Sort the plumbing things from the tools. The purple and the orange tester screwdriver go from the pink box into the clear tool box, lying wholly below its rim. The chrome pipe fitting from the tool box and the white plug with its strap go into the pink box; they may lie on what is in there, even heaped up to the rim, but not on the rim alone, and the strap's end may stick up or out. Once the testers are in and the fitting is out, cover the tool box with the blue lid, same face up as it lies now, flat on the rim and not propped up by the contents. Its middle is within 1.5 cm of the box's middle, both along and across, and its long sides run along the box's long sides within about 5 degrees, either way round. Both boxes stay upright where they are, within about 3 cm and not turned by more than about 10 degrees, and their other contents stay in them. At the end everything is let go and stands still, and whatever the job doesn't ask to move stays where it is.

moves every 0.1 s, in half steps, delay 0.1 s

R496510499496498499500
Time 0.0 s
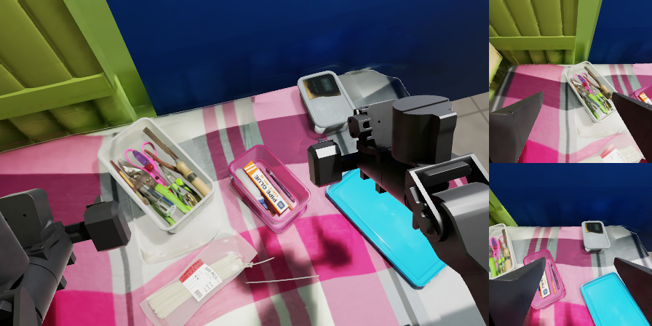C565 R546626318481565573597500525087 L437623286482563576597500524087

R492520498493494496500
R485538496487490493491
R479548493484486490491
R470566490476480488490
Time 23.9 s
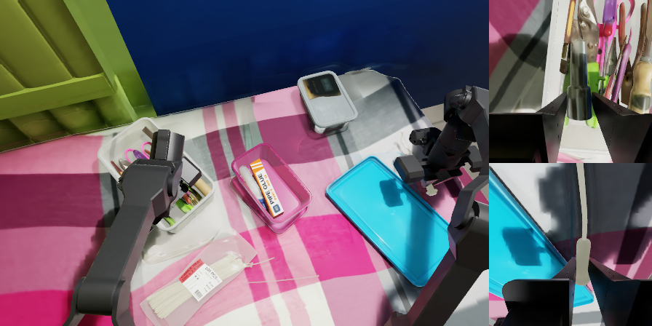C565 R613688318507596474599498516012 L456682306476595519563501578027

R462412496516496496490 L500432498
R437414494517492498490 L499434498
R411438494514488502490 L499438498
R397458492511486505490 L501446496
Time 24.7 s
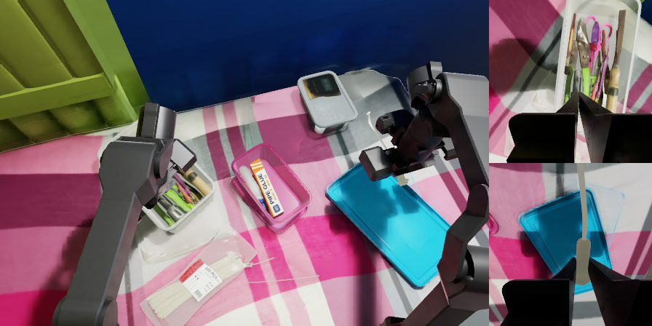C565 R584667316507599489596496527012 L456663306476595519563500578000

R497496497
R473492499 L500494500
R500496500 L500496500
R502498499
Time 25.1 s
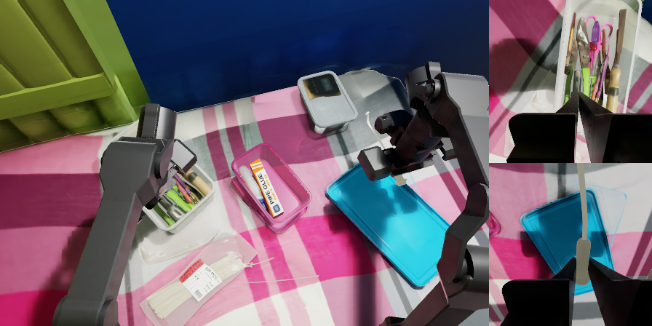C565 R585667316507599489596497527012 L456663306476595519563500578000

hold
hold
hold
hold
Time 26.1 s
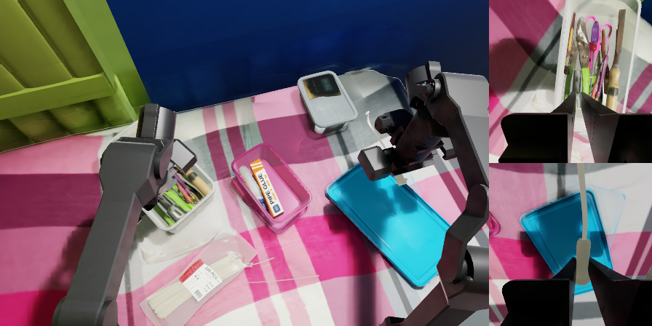C565 R584666316507599490596496528012 L456664306477595519563500577017

R452486496503494503490 L505550503501506488500
R431482497505492505490 L503558505502508486500
R421478494505492505490 L503566503502510486500
R407472493507488506490 L505560503501508488500
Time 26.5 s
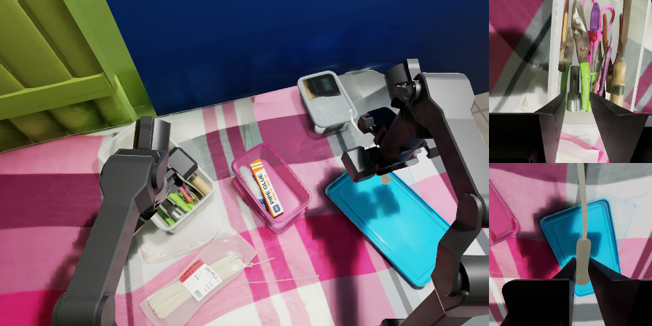C565 R573663316506600493595497532012 L457674307486597521567493574030

R399472492507488506490 L503554503501508488500
R388480494509486506490 L501538502500506492500
R388490494509486506490 L502530500500504494500
R392504495509488506490 L500516500
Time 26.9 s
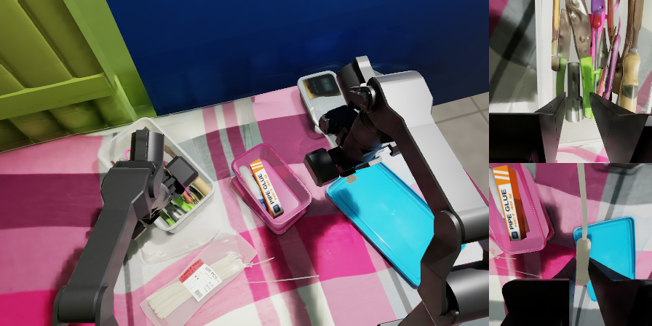C565 R552659314502600498591498541012 L457683307494597522569488571030

R396516494507488506490 L498506500
R414528496507490506490
R429534496505490503490
R456544501503494503490
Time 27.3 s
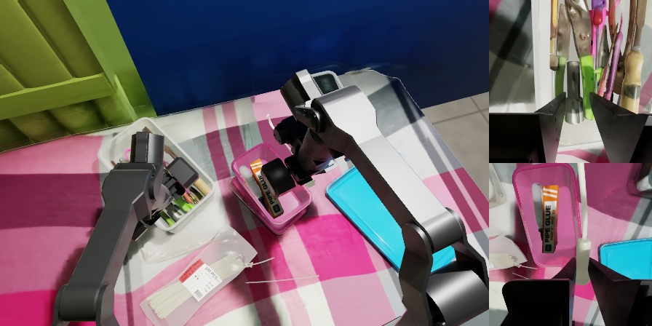C565 R533662313499600504588499548012 L458685307495597522569487571030

R473550501
R489556501
R496558501
R498558501
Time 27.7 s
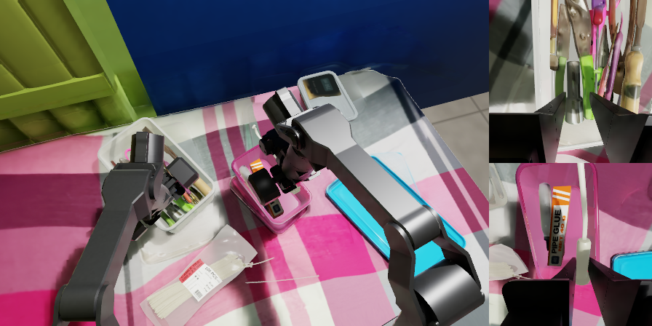C565 R528672313498600505587500550012 L458685307495597522569487571030

R501558502
R500556500
R500552502
R500540500
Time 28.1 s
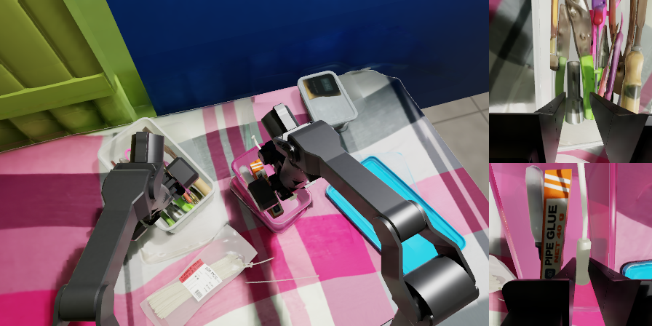C565 R528683313498600505587500550012 L458685307495597522569487571030

R500528500
R500514500
R500506500
hold
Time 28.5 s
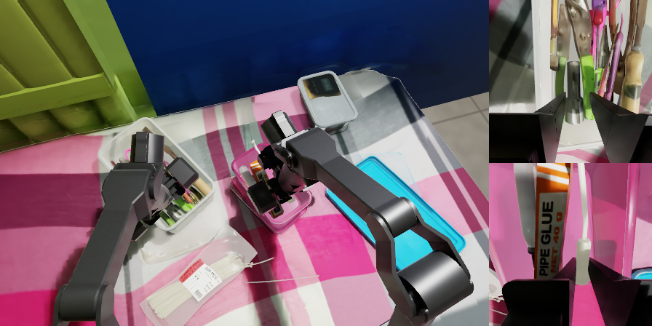C565 R528687313498600505587500550012 L458685307495597522569487571030

hold
R500504498
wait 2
R500502498498500500514 L500504500500500500492
R500500498498500500509 L500508502502500499492
R500500500500500500509 L500510502
L500510502503500497500
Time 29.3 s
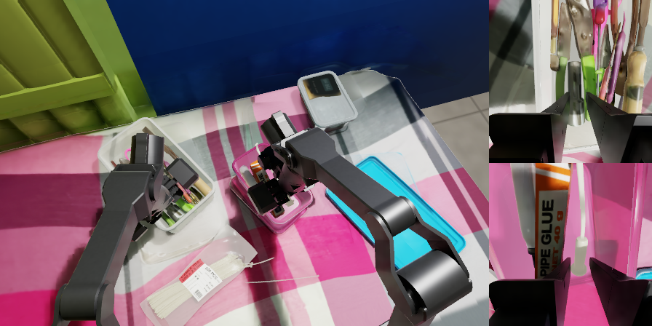C565 R528688313498600504587500550021 L457686307495597523569487571022

L499506504
L500508500
L498508500
L498510500
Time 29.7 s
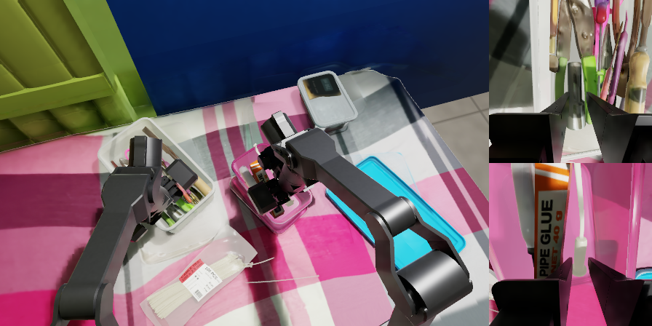C565 R528688313498600504587500550020 L457687307497597524569485571021

L500506502
L500506500
L500508500
L500508500
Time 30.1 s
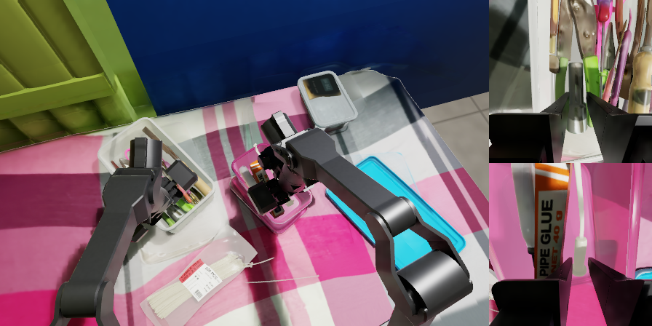C565 R528688313498600504587500550020 L457689307497597524569485571021

L502510500
L500508500
L500508500
L500508500
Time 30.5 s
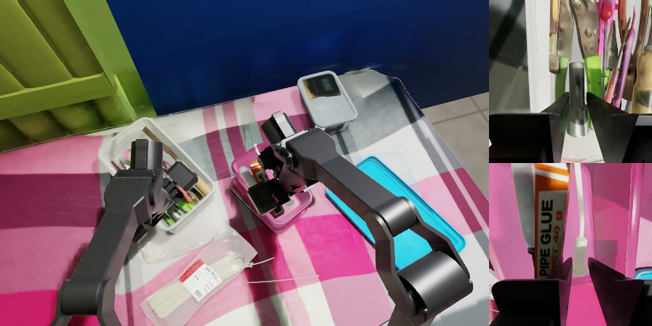C565 R528688313498600505587500550020 L457690307497597524569485571021

L500500500
L500500500
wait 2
L500502500505500495500
L500500498511502490500
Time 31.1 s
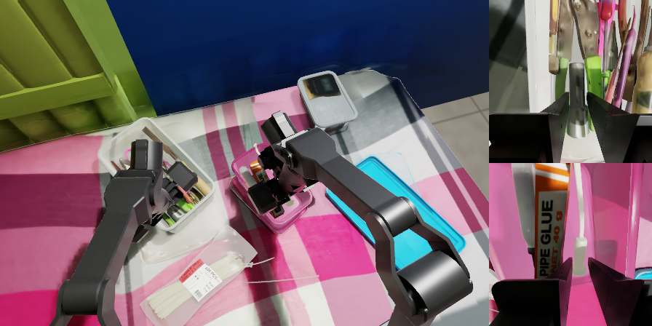C565 R528688313498600505587500550020 L457690308497597525569484571022

L497502497512500487500
L499502498514500485500
L498504500508500492500
L500508500
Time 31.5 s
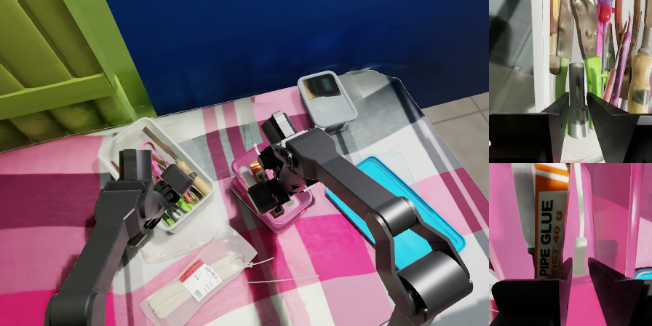C565 R528688313498600505587500550020 L457690307505594533567472569022

L501506502
L502508499
L502512500
L500500500
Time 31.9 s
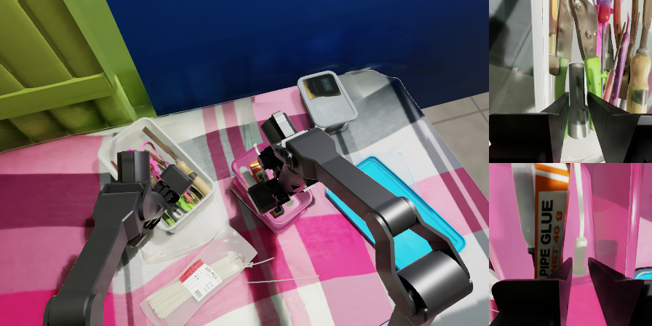C565 R528688313498600505587500550020 L457690308505594534567471568022

L500500500
hold
hold
hold
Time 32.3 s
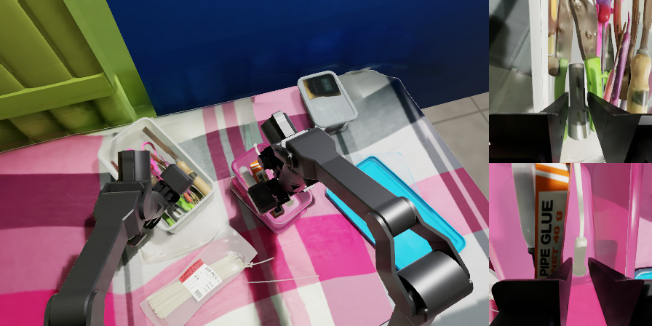C565 R528688313498600505587500550020 L457691308505594533567472569023

L500502500500500500505
L500502500500500500505
L500504498
hold
hold
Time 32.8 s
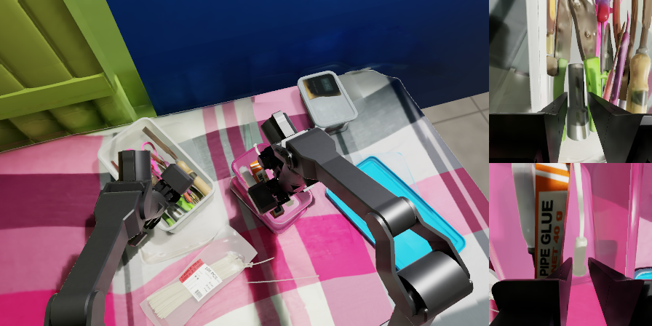C565 R528688313498600505587500550020 L457691308506594534567471568026

hold
L499504498495500503500
L497502497492500508500
L498504500494500507500
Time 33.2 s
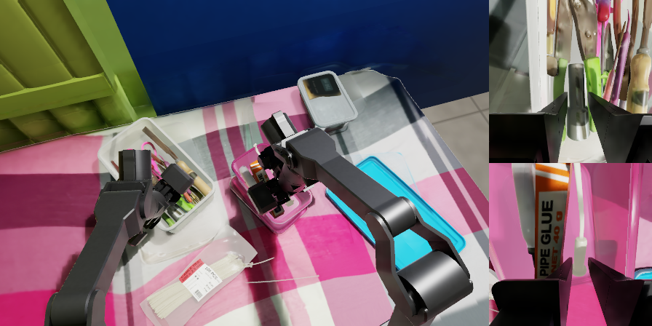C565 R528688313498600505587500550020 L457691308505594532567473569026

L498508501
L500500500
L500500500
hold
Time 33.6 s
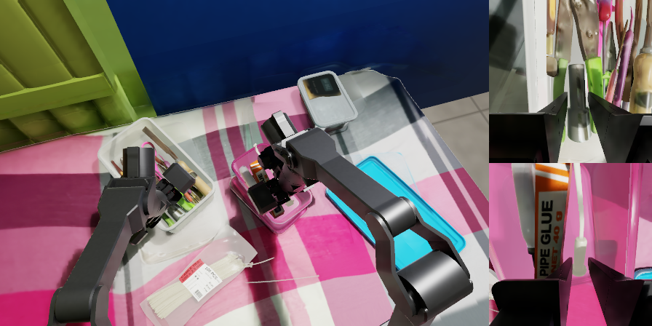C565 R528688313498600505587500549020 L457691308503595531568476569026

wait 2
L499504498
L499506498
L497506497500500500474
L499506498500500500474
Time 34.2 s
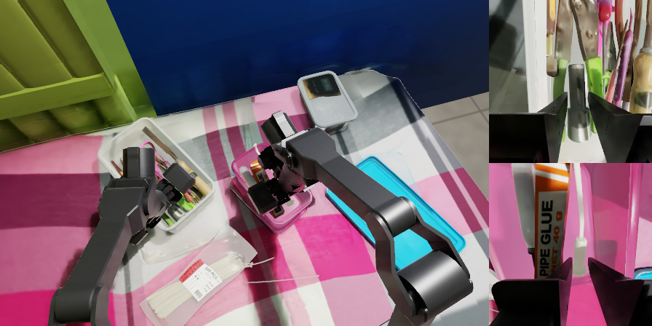C565 R528688313498600505587500549020 L457691308503595531568476569024

L500504500500500500479
L500504498500500500480
L500504498498500500480
hold
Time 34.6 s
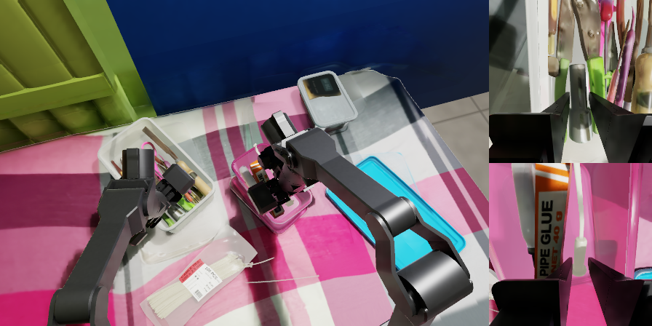C565 R528688313498600505587500549020 L456692308502595531568476569021

L499504498
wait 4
L500504498
hold
R500490500
R500478500
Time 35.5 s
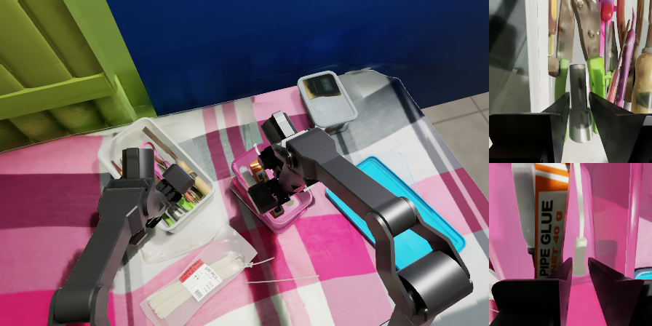C565 R528688313498600505587500549020 L456692308503595531568476569021

R499460498
R500446498
R507426498
R509414496
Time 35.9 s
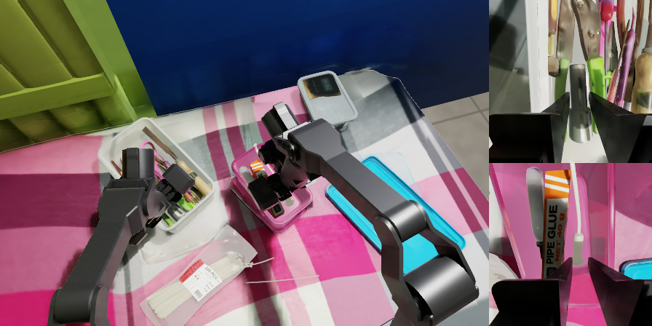C565 R528679313498600505587500549020 L456692308503595531568476569021

R545422495505498503500
R576438493509496504500
R601470493511496505500 L498494500
R610494491511494505500 L497488497
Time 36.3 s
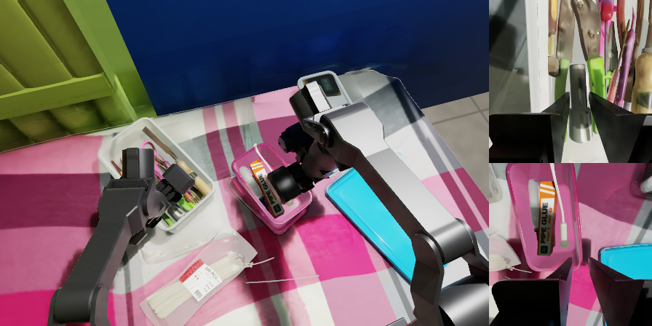C565 R538665313495599509586500550020 L456692308503595531568476569021

R615508488511494507505 L497476497
R616506491513494507505 L494470499
R614504492513494507505 L496466501
R614506490511494507500 L498466501
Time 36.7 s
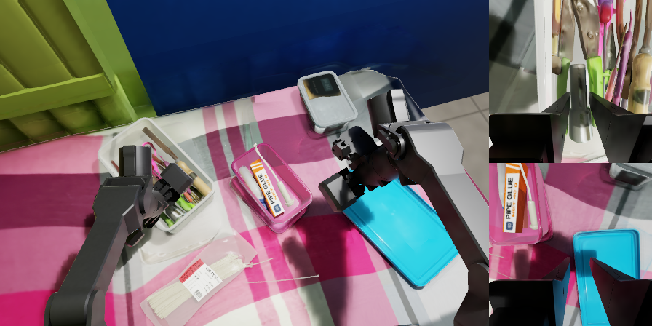C565 R561665311489598516584501554025 L456689307503596529568477569020

R614504490513494505500 L498456501
R612504490513494505500 L497446503502504500490
R612504492513494507500 L499436504
R612504492511494507500 L501432504503506503490
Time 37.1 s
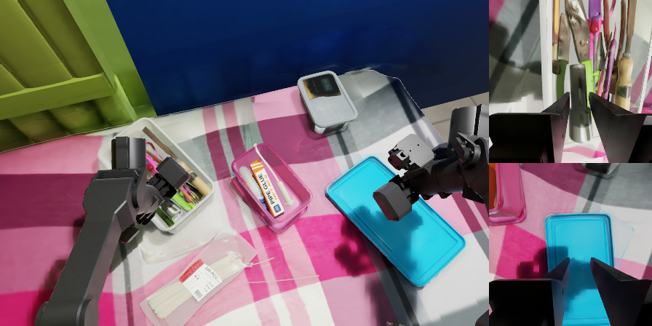C565 R584666309482595525582500557026 L455680307503596529569477568020

R601504493509494506505 L501434504
R591502492509496504505 L499436504501504502490
R570500493507496504500 L500452502
R557502494505498503500 L500466502
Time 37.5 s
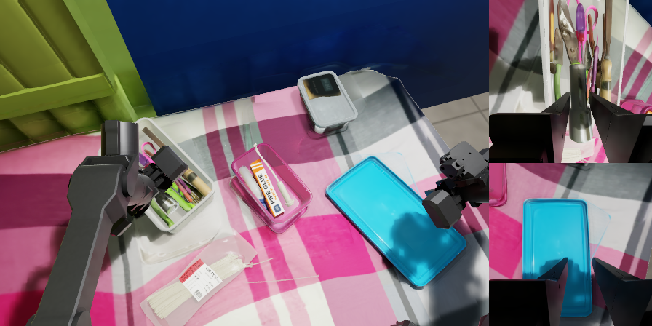C565 R603666308477592531580500559031 L455669308502596529571478566020

R539500500 L500482502
R529500499504498501500 L500490502
R515500500 L500494502
R504500499 L501496502
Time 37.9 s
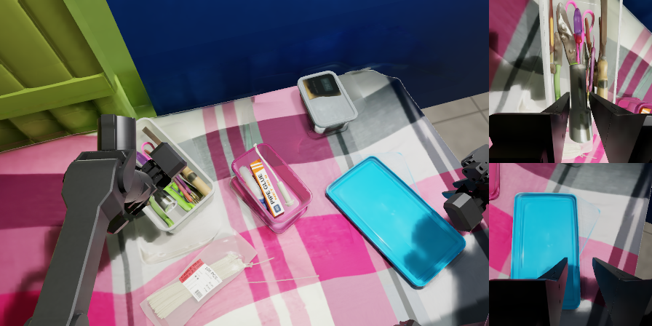C565 R611666308475591533580500560031 L455666308502596529572478566020

L500494502
L502494500
hold
L500496502
hold
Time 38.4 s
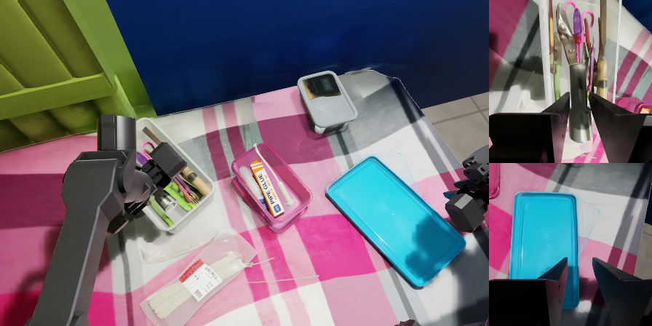C565 R611667308475591533579500561031 L455666308502596529572478566020

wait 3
L510498502502502500490
L518494503
L536492503504506499490
L544490505504508499490
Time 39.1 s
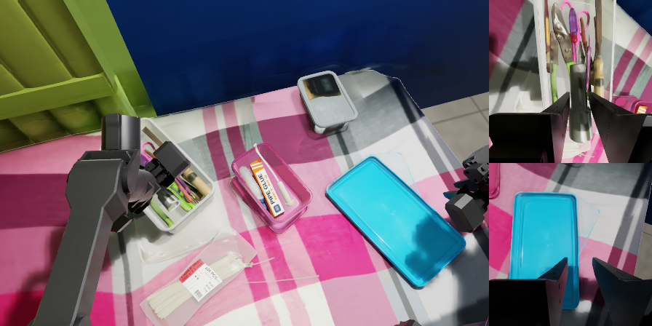C565 R611667308475591533579500561031 L458665308503595531573477564020

L562488508506510500490
L574486511508510500490
L586486510508512500490
L592486511508514500490
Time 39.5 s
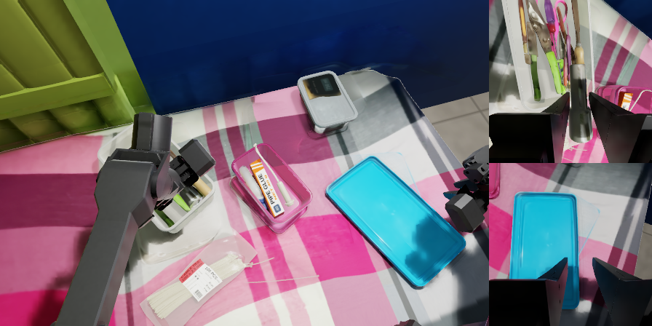C565 R611667308475591533579500561031 L471663310505594535577474558020

L592490513510514501490
L592496513508514500490
L594502512508514500490
L594504512510514501490
